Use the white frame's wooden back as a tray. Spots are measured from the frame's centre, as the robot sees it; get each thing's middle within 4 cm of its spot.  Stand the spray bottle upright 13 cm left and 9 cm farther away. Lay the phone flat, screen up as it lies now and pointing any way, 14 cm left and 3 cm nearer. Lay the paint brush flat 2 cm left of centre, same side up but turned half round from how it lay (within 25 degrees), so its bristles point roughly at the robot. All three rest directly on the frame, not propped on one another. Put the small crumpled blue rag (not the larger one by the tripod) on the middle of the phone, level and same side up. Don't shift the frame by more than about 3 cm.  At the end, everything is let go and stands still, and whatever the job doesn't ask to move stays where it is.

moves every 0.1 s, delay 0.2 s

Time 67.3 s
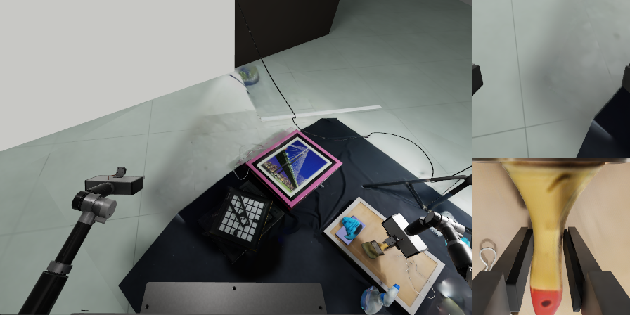C551 R672759328501600501467499594017e637635260 L398685370500570571600503498082e390650229 E500552

R500501503500495499490e500497507
R499501502500497500490e500498504
Re501498504
hold
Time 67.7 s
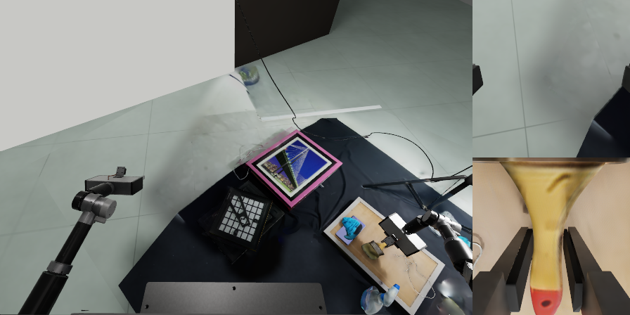C551 R671760329501600501458500591017e636634262 L398685370500570571600503498082e390650229 E500552

hold
hold
hold
R501504500
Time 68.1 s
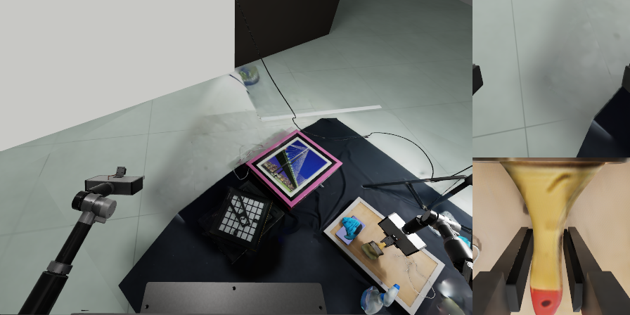C551 R671760329501600501457499590017e636633263 L398685370500570571600503498082e390650229 E500552

R501508500
R500510500
R500510501
R499505501
R499502501
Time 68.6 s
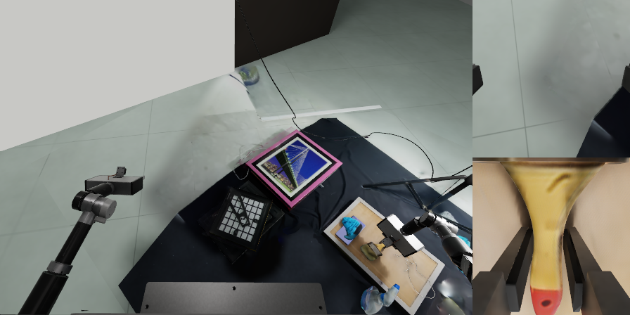C551 R671763329501600501457499590017e637631268 L398685370500570571600503498082e390650229 E500552

R500502500499499500520e500496507
R500500501499499500520
R503499499499499499508
hold
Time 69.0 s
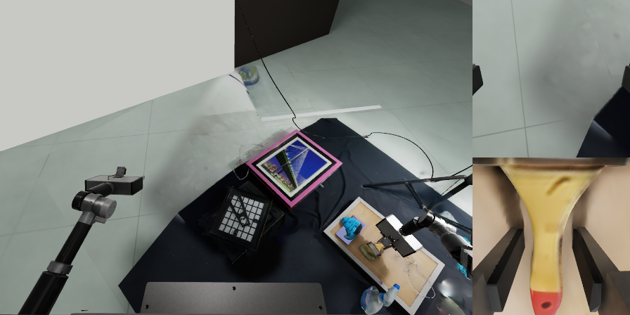C551 R671765329500600501457500590032e637629272 L398685370500570571600503498082e390650229 E500552

hold
hold
hold
hold
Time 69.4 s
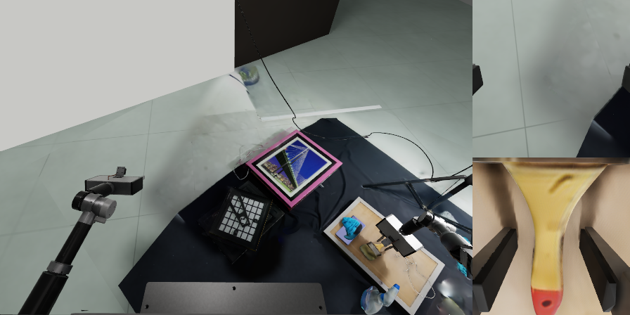C551 R671764329501600500457500590037e637629272 L398685370500570571600503498082e390650229 E500552

R500486500
R500470500
R502460489497497506540
R502451479493495513540e516499480
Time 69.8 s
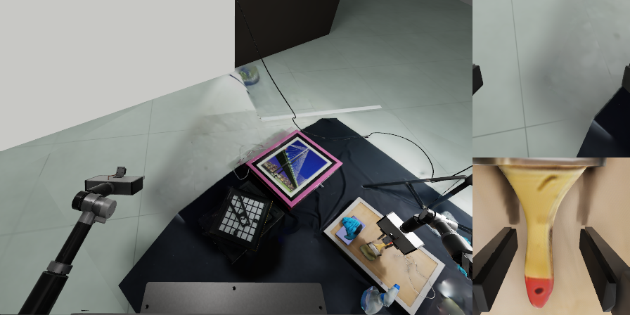C551 R670759331500600500457500590037e638631267 L398685370500570571600503498082e390650229 E500552

R506451472493495515519e520494486
R505456467493495516505
R507458463491494515500
R507458462491495514500
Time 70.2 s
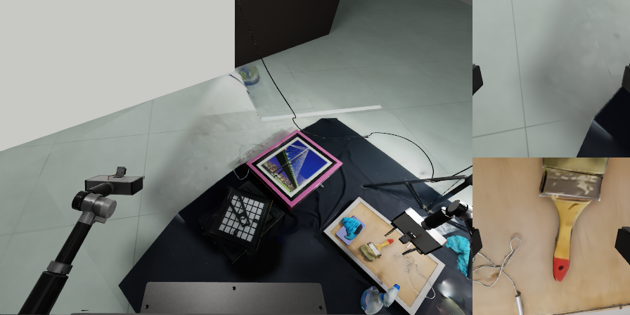C551 R670742323484598492451499587080e644632257 L398685370500570571600503498082e390650229 E500552

R506458464492495513500
R506457463492495512500
R507476477495497505500
R506495493
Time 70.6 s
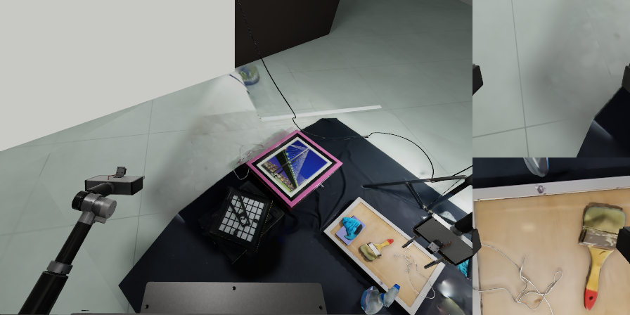C551 R671722303461589475444499583081e654627252 L398685370500570571600503498082e390650229 E500552

hold
hold
hold
R500502499e501501497
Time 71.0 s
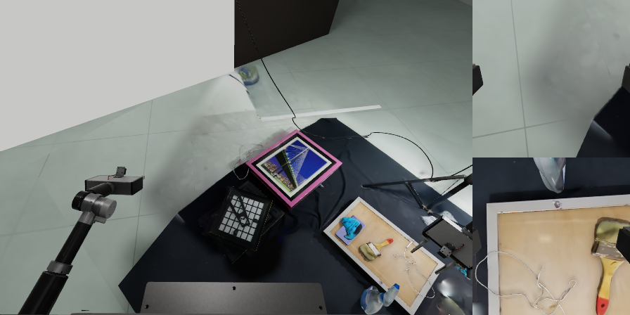C551 R673718300460587472442500582081e659625249 L398685370500570571600503498082e390650229 E500552

R498505497501501497500e504502485
R492508492502501494500e507503470
R480512482502500495500e509502459
R465513473e511499454
R451512463499499501500e511496455
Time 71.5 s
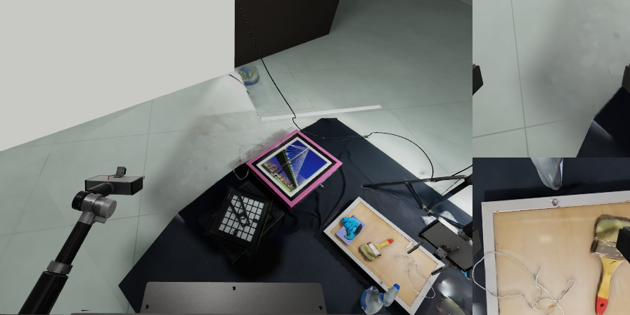C551 R669720298464590475444500583081e661625241 L398685370500570571600503498082e390650229 E500552

R444509457498499504500e510493457
R448506457496500505500e508493467
R468503471497500504500e505495481
R489501487e502498493
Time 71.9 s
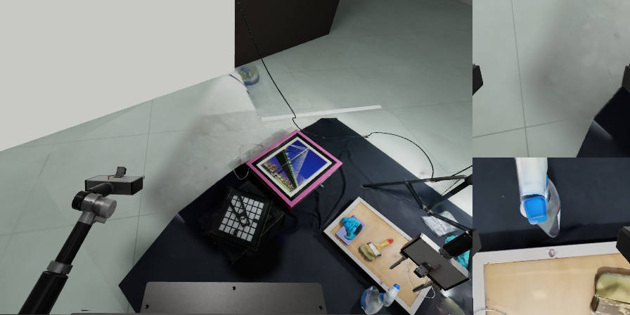C551 R648724285461589475444499583081e665624224 L398685370500570571600503498082e390650229 E500552

R498500497
hold
hold
hold
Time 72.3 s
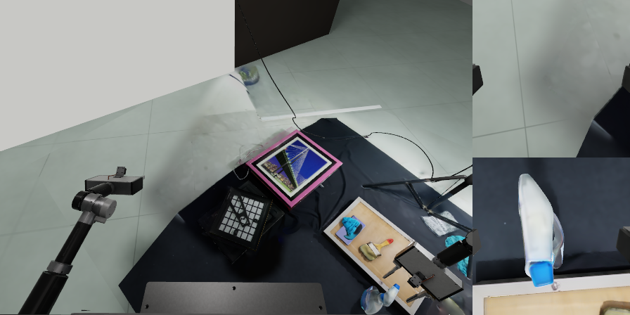C551 R642725279459587473443499582081e666623219 L398685370500570571600503498082e390650229 E500552

R500505496499496500480
R501509493499493499480
R500509494500493499493
R499504497500496500500
R497504498
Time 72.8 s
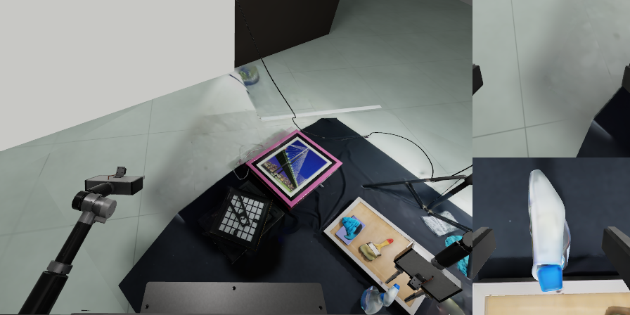C551 R642727277462587470438500579063e665623220 L398685370500570571600503498082e390650229 E500552

R497507498
R497508497
R497506497
R497506497
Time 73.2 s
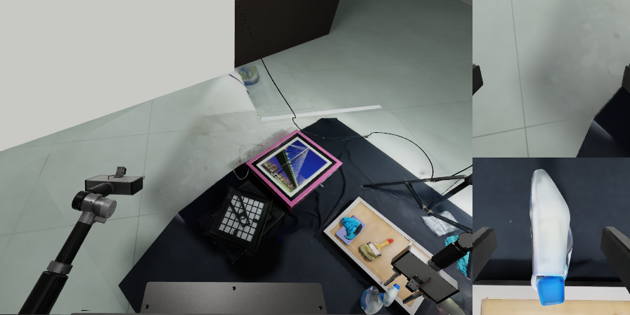C551 R642729276462587469436500577062e664624221 L398685370500570571600503498082e390650229 E500552

R497505498
R498505498
R498504499
R498504499
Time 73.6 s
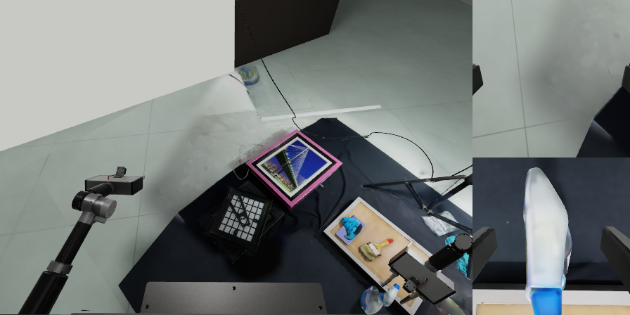C551 R641731276462587469436500577062e664625221 L398685370500570571600503498082e390650229 E500552

R498504499
R498503498
R498503499
R499502499
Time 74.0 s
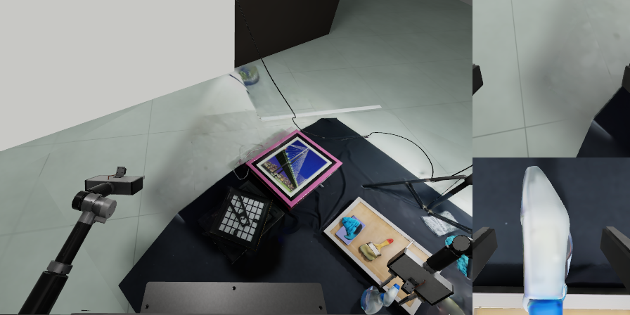C551 R640733275462587469436500577062e663626221 L398685370500570571600503498082e390650229 E500552

R499502499e504497502
R499503499e503497502
R500504497
R499503499
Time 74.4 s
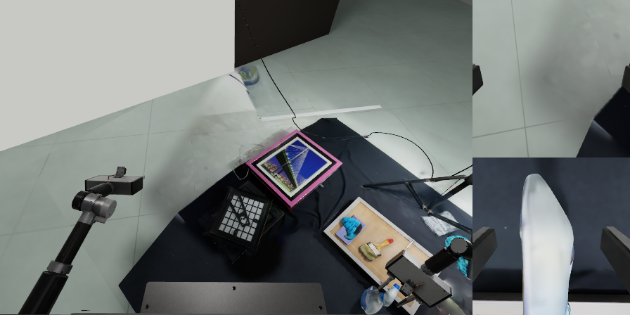C551 R639734274462587468436500577062e663625220 L398685370500570571600503498082e390650229 E500552

R498503499
R498503499
R499502500
R499502500
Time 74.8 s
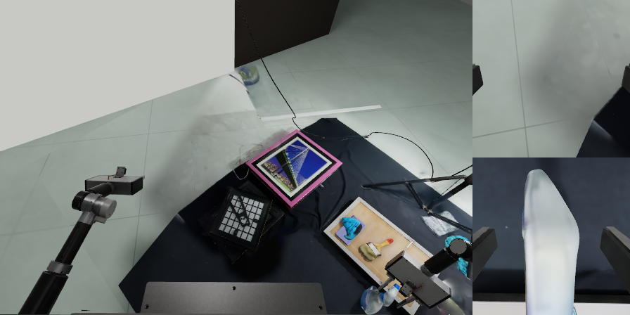C551 R639735274462587469436500577062e663625221 L398685370500570571600503498082e390650229 E500552

R499501500500500500460
R499500500500500500460
R500500500500500500471
R500500500500500500481
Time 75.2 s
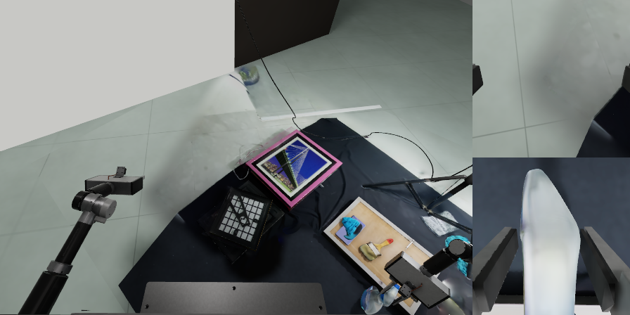C551 R639736273462587468436500577031e663626221 L398685370500570571600503498082e390650229 E500552

R500500500500500500482
R500500500500500500482
R500500500500500500482
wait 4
R500486500
R500471500501500501490
R498458508501508501490
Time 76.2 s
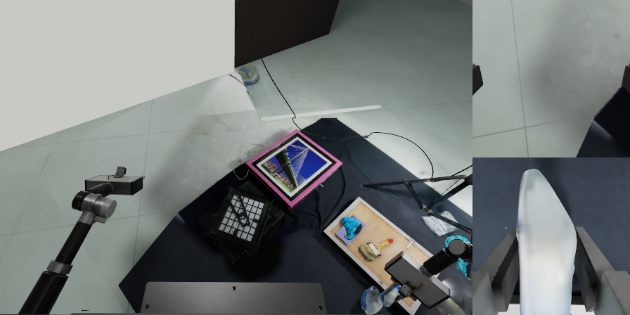C551 R638735273462587468436500577025e663625220 L398685370500570571600503498082e390650228 E500552

R495450517500517500490
R492451527500519500490
R490458532500518500490
R489459535500518500490
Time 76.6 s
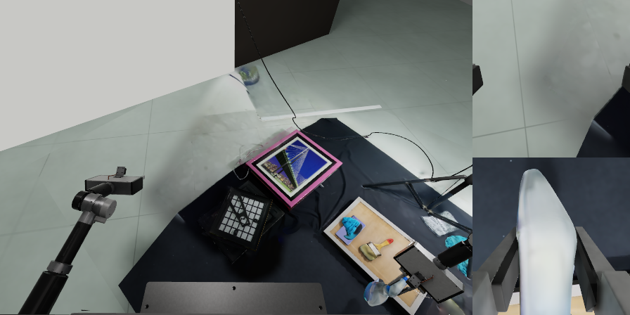C551 R636717279457587476450500587025e669619215 L398685370500570571600503498082e390650229 E500552

R488458537500518500490
R493476522501510500490
R499493506
hold
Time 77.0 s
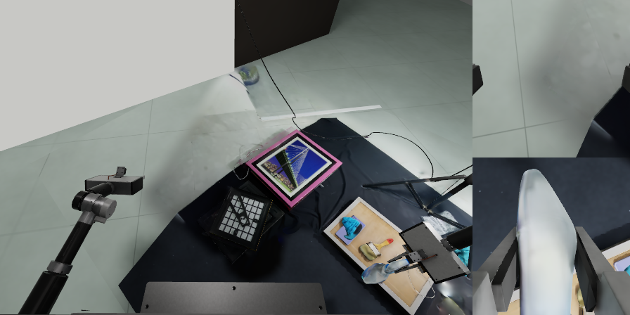C551 R631700293452587488474499597025e671616216 L398685370500570571600503498082e390650228 E500552

hold
hold
hold
hold
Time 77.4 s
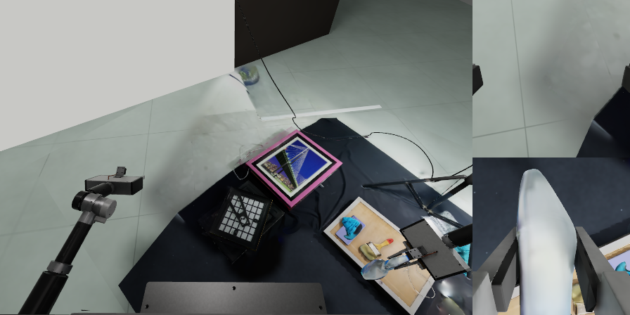C551 R631699294452587489475499597025e671616216 L398685370500570571600503498082e390650229 E500552

hold
R504502510501503499490e497504504
R516506538503513496490e491511511
R530509571507525494490e483520522
R544511592509535494490e475526530
R552511600508543496490e467530540
